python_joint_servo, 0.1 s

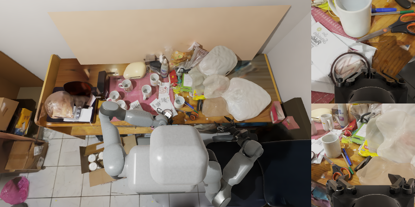R joints 84 -73 -86 116 3 -28 -80, 300 -448 176, 74 32 -59, 41 -91 2, 89. L joints -9 -70 84 -105 -106 20 -52, 366 -104 21, 37 -35 -86, -69 -72 0, 7. Camera 14 16 1320, 35 1 -94, -2 -100 -2
right.servo_j([1.464, -1.268, -1.507, 2.024, 0.057, -0.497, -1.393])
right.gripper.move(0.089)
left.servo_j([-0.152, -1.227, 1.471, -1.835, -1.845, 0.346, -0.901])
left.gripper.move(0.007)

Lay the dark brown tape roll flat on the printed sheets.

left.servo_j([-0.152, -1.229, 1.470, -1.834, -1.847, 0.345, -0.900])
left.gripper.move(0.000)
